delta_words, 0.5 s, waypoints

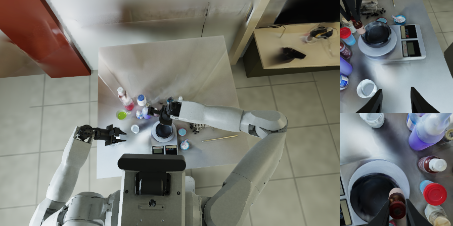R -39 1287 378, -33 94 4, 15 1 99, 19. L -234 1238 263, 79 62 1, 0 1 -100, 34. Camera 1426, 0 95 31, 100 0 0

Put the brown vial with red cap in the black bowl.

R left 1 down 6 near 45 ccw 16 close 19 L right 2 down 1 near 1 close 1
